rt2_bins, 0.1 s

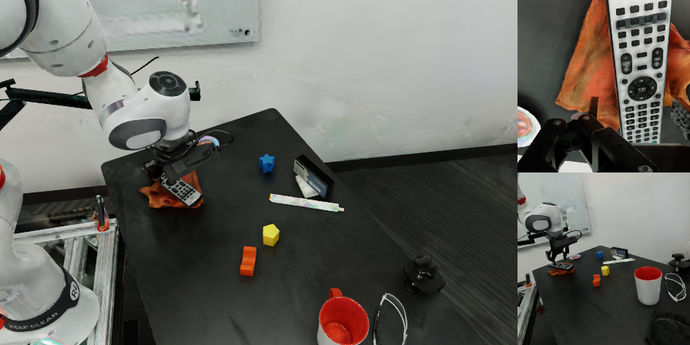R 244 333 60, -14 23 -96, -88 -48 2, 71. Camera 342 -359 784, 14 66 -74, 98 -20 0

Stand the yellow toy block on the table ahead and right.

0 140 118 130 122 127 119 64
